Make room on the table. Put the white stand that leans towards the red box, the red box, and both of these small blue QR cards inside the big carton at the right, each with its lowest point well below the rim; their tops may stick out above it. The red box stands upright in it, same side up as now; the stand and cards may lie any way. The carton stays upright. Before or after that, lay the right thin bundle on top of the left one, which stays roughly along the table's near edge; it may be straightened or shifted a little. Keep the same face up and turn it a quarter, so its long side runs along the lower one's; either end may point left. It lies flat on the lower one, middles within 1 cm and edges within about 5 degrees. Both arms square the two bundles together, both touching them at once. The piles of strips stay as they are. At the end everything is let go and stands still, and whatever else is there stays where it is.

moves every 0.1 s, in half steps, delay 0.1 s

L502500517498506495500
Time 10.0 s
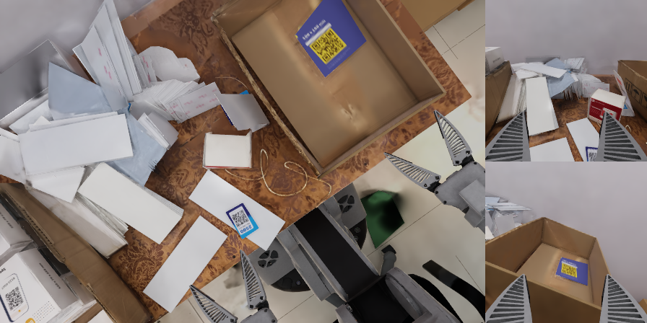C586 R590704278445535576569467565119e651669129 L484709204448539576583501556119e562665062

L504502534496512491500
L509498567495522484485
L511496588494530478485
L509488612494534474480
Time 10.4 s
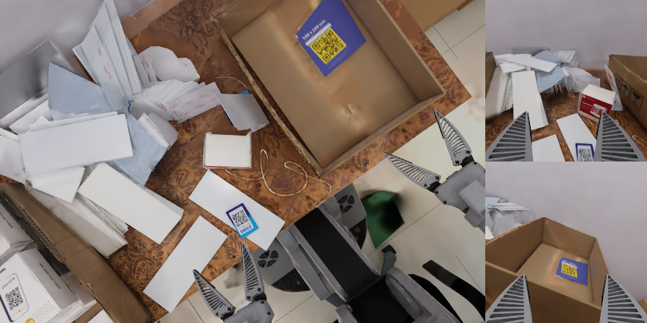C586 R590704278445535576569467565119e651669129 L485711211461547579588494547106e554676068

L507486629491536470487e275622678
L505482644490536467480e227540665
L501484656485538465488e203478663
L499484668480534462484e199426670
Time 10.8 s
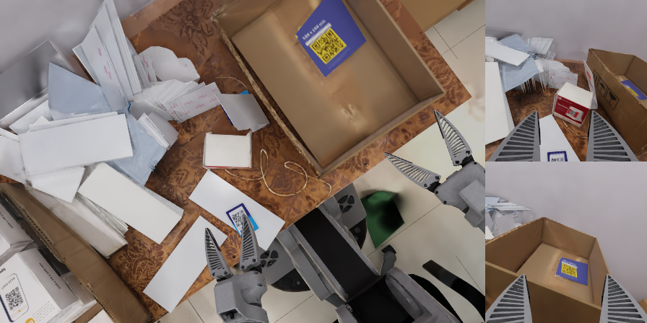C586 R590704278445535576569467565119e651669129 L490713230485554582592477532078e528694091

L487482673476526460490e217386680
L469480670471506461487e258364680
L446482657469486469493e317366676
L437480627475476479492e387396643
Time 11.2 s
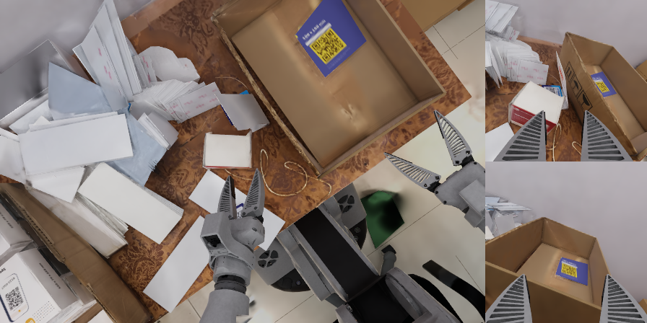C586 R590704278445535576569467565119e651669129 L499715258513565575587457522058e491685116

L449468602484476487500e441432611
L476470573494484490500
L488474555498488492500
L498488529498494495500e481466522
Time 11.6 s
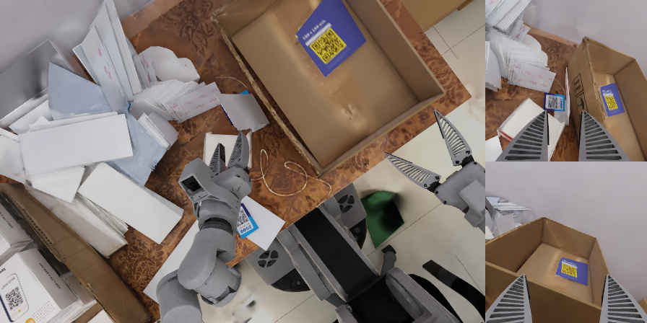C586 R590704278445535576569467565119e651669129 L493714275511572568579452538052e478671137

L489486512e488476505
L494492503
hold
hold
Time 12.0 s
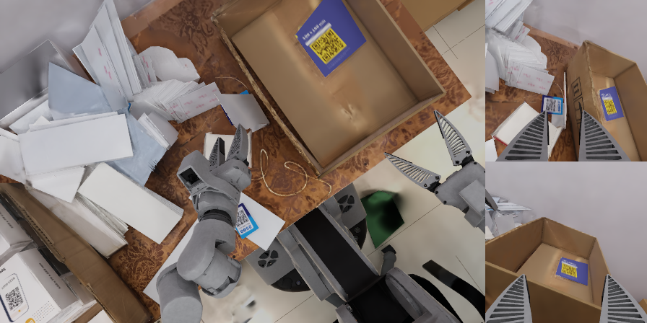C586 R590704278445535576569467565119e651669129 L492712277510572568577451540052e476668140

hold
L502510513
L504522523
L501534535e494488524
L504540543e493482530
L488534546501496503490
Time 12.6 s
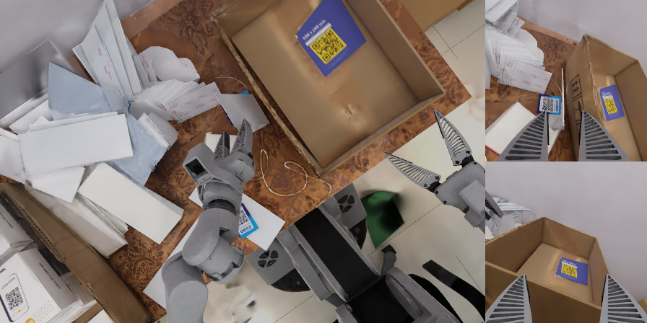C586 R590704278445535576569467565119e651669129 L494719282512573568577450540052e476668144

L495534547501498503490
L504530539502500501491
L504522530e499492522
L501512514500500500471e493484512
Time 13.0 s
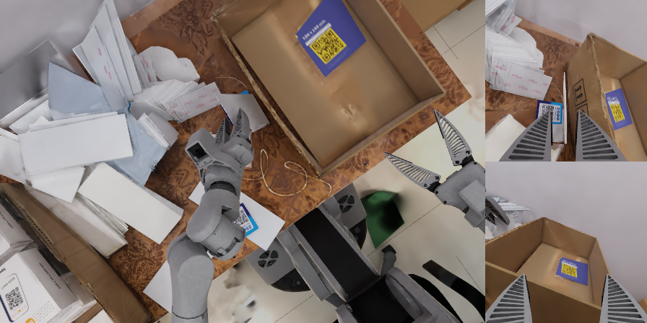C586 R590704278445535576569467565119e651669129 L495726290511572568577451540038e477668149

L487498507502498501473
L492496502500498500486
hold
L500500500500500500494
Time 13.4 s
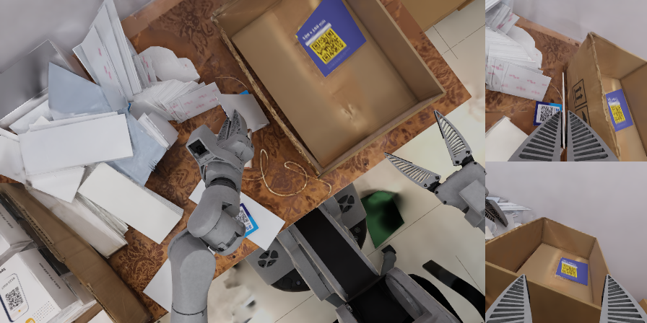C586 R590704278445535576569467565119e651669129 L494726291510572568577451540005e476666150

Le493484501
L500494500e489480499
L492488498
L490464497
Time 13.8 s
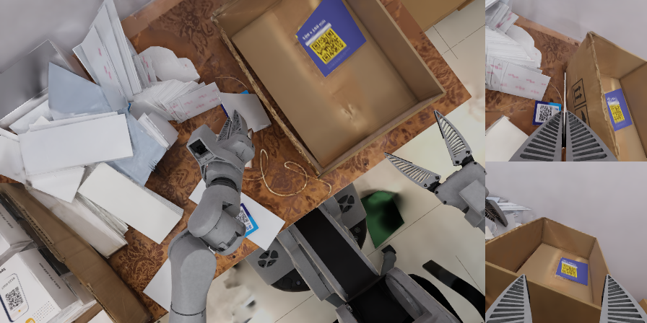C586 R590704278445535576569467565119e651669129 L494726291511572568577451540002e475664150

L491446495
L492462498
L496488498e494484499
Le496488500
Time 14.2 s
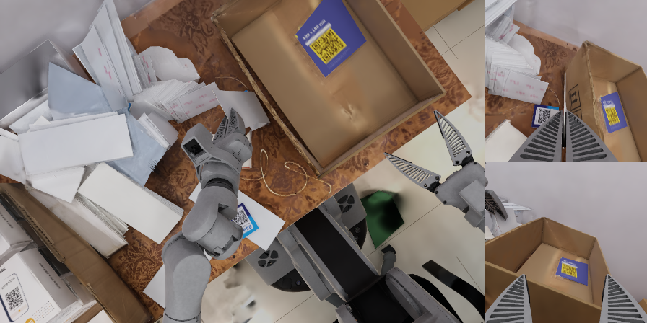C586 R590704278445535576569467565119e651669129 L493719291510572568577451540002e474661150

L497492501
L499494502
hold
hold
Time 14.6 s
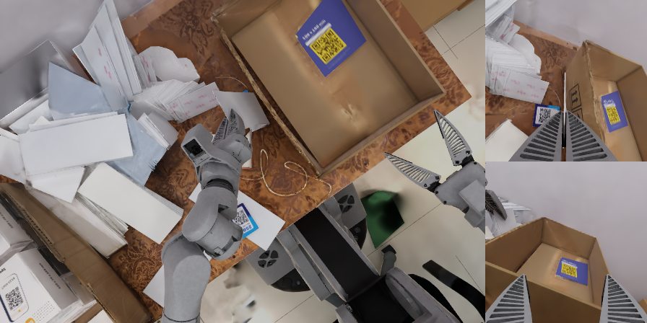C586 R590704278445535576569467565119e651669129 L493719291510572568577451540002e473659150

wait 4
L491480500
L484460500
L466424500
L457400499
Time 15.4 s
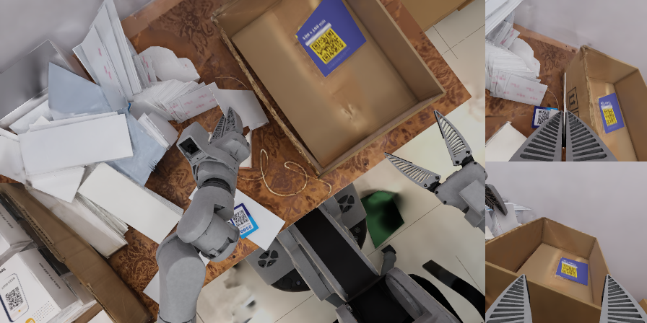C586 R590704278445535576569467565119e651669129 L491713291511572568577450540002e472656151

L446378502e478412506
L443370503e480402507
L443358517502496505498
L460366528
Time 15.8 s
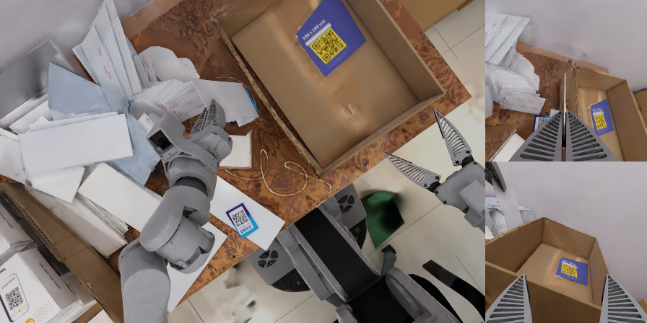C586 R590704278445535576569467565119e651669129 L482691291511573568576450541002e469642153

L501394556
L527418579e519428574
L563450598502500501498e530442587
L575464612
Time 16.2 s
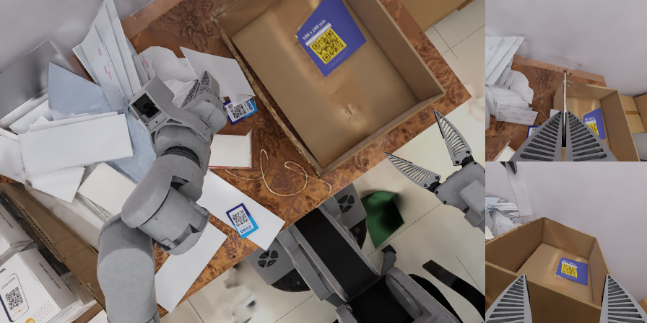C586 R590704278445535576569467565119e651669129 L483675302509574567577452542002e472629166

L586504609
L588532601503500499498
L581566581
L575586566e543512555
